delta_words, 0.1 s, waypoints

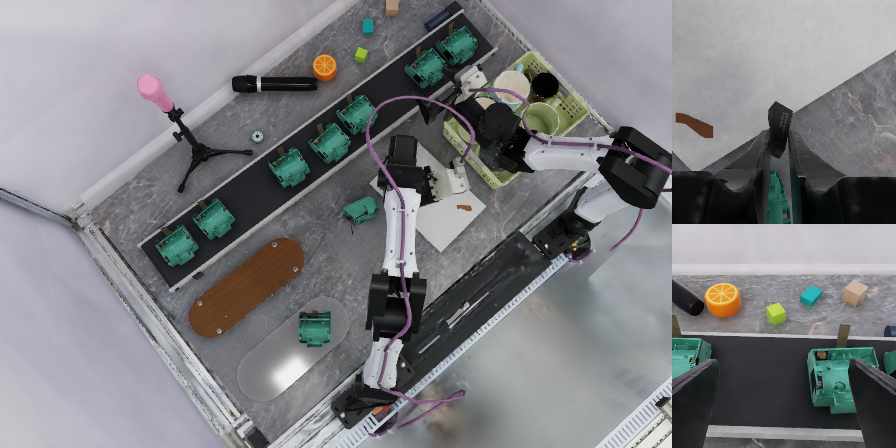R 205 1206 548, -63 4 78, 78 -1 63, 82. L 176 1310 308, 48 88 7, 21 -3 -98, 9. Camera 1402, 0 98 19, 100 0 0

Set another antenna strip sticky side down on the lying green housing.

R right 0 tipaway 0 open 1 L left 16 up 10 away 8 tipaway 1 ccw 17 tipleft 1 close 2
